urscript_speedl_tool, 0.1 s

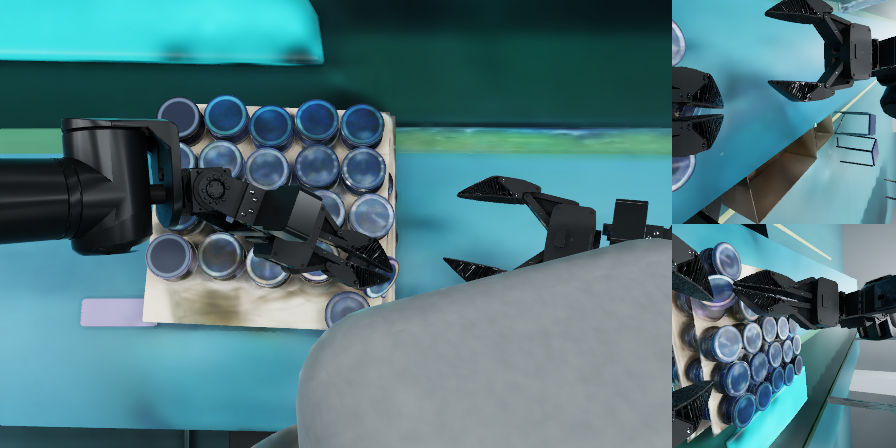R 141 746 145, -90 37 22, 24 0 97, 78. L 58 761 91, 80 53 -28, -33 0 -94, 4. Camera 948, 0 98 19, 100 0 0

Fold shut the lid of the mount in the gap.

speedl(in_tool([0.000, 0.000, 0.000, 0.00, 0.00, 0.00]), a=5) # right
rq_move(41) # right
speedl(in_tool([-0.035, -0.011, -0.011, -0.03, 0.05, 0.04]), a=5) # left
rq_move(245) # left
